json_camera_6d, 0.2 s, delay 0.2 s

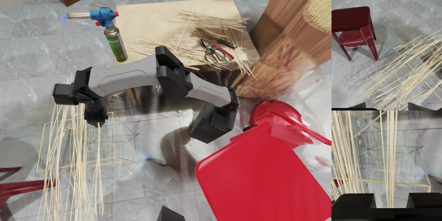R -283 65 587, -26 40 88, 96 -1 29, 11. L -290 293 277, -69 -5 73, 43 -83 35, 74. Camera 608, 0 -38 -93
{"right": {"position": [-0.283, 0.065, 0.587], "rotation": [-0.123, -0.917, 0.380, 0.957, -0.008, 0.291], "gripper": 0.011}, "left": {"position": [-0.290, 0.293, 0.277], "rotation": [-0.588, -0.551, -0.592, 0.429, -0.833, 0.350], "gripper": 0.074}}

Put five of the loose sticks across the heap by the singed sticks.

{"right": {"position": [-0.281, 0.068, 0.594], "rotation": [-0.125, -0.916, 0.381, 0.961, -0.016, 0.277], "gripper": 0.002}, "left": {"position": [-0.290, 0.293, 0.277], "rotation": [-0.589, -0.551, -0.591, 0.429, -0.833, 0.350], "gripper": 0.074}}
